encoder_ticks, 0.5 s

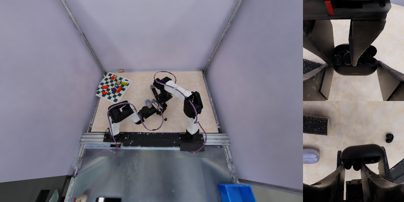R joints 38 109 96 -80 9 96, 274 -81 130, 3 -15 -99, -84 -54 5, 26. L joints -59 111 33 77 -5 -1, 256 -86 104, 59 -80 -4, -80 -60 1, 69. Camera -186 -29 974, 49 4 -87, 1 -100 -4
2485,3286,3138,1142,2153,3138,26,1382,3314,2421,2926,1989,2042,69

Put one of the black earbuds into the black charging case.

2479,3277,3116,1162,2152,3130,21,1383,3314,2421,2926,1989,2042,27
